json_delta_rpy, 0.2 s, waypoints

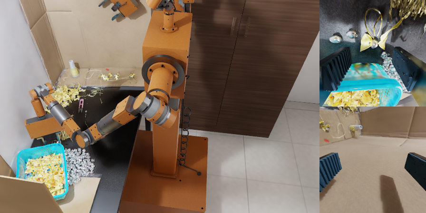R 376 -366 426, 78 -1 -63, 63 2 78, 88. L 541 255 40, -10 18 -98, -87 -50 0, 55. Camera -106 989 1196, 10 -67 -74, -99 -14 0

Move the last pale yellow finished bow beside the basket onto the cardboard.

{"right": {"position": {"x": 0.0, "y": 0.0, "z": 0.1}}, "left": {"position": {"x": -2.4, "y": -0.9, "z": -21.5}, "rotation": {"roll": -0.1, "pitch": -0.1, "yaw": 0.1}, "grip": 0.63}}
